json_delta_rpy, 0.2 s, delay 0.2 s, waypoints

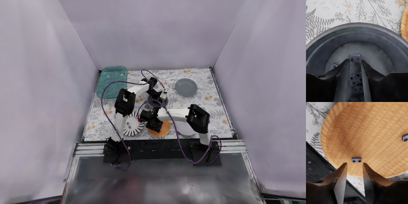R 124 12 32, 1 5 -100, 92 -39 -1, 27. L 343 -19 46, -32 -68 -65, -88 47 -6, 20. Camera -179 38 941, 51 1 -86, -2 -100 -2

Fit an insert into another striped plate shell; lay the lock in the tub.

{"right": {"position": {"x": 3.8, "y": 3.3, "z": 4.2}, "rotation": {"roll": -0.2, "pitch": -0.3, "yaw": -1.0}}, "left": {"position": {"x": -14.4, "y": 1.3, "z": -16.7}, "rotation": {"roll": 1.3, "pitch": 4.1, "yaw": -1.3}, "grip": 0.00}}
